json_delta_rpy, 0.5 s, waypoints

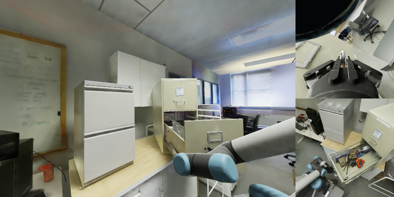R 188 -107 222, -11 -96 -25, -45 27 -85, 12. Camera -33 511 543, 81 -59 3, -59 -81 -2

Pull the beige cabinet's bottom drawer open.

{"arm": {"position": {"x": -1.7, "y": 1.5, "z": -1.0}, "grip": 0.41}}
